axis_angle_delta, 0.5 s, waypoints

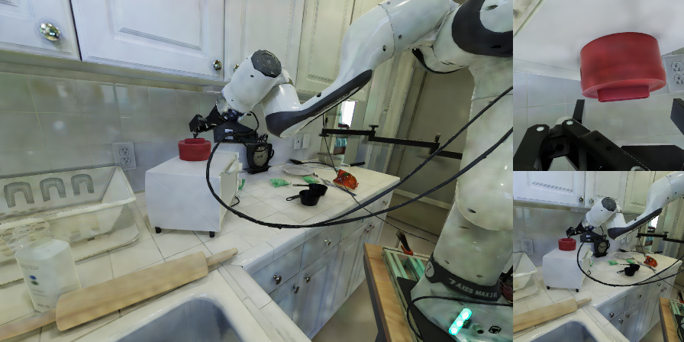R 742 -61 295, 70 -42 -57, 55 83 8, 84. Camera 362 535 399, 29 -91 -31, -94 -32 6

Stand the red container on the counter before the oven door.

position: 2.9 -0.7 0.8; rotation: -0.90 -0.40 -0.18 7.6; gripper: 8.7
